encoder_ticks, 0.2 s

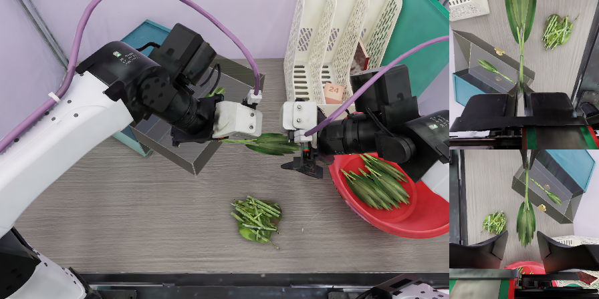R joints 21 72 65 -41 -41 -58, 274 -107 232, 24 79 -56, 95 -7 31, 71. L joints -39 98 102 -68 12 56, 296 56 235, 19 -44 -88, -97 8 -25, 6. Camera -7 4 707, 50 2 -86, 1 -100 -2
2283,2872,2788,1586,1585,1388,71,1599,3165,3204,1275,2184,2685,6

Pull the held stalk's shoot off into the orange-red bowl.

2291,2887,2766,1651,1597,1407,72,1599,3165,3204,1275,2184,2685,2
